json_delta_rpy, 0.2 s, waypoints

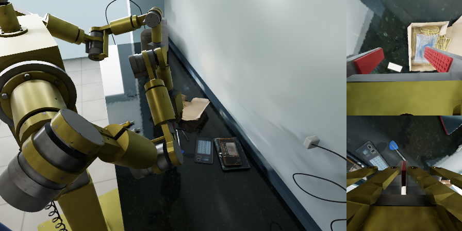R 444 -81 126, 23 11 -97, -41 91 0, 0. L 575 298 117, 0 0 -100, 40 -92 0, 82. Camera 18 -757 794, 42 67 -61, 85 -53 0

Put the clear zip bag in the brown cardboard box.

{"right": {"position": {"x": -0.1, "y": 0.0, "z": -0.1}, "grip": 0.01}, "left": {"position": {"x": -9.5, "y": 33.0, "z": 11.8}, "rotation": {"roll": -0.1, "pitch": 0.2, "yaw": 0.9}, "grip": 1.00}}
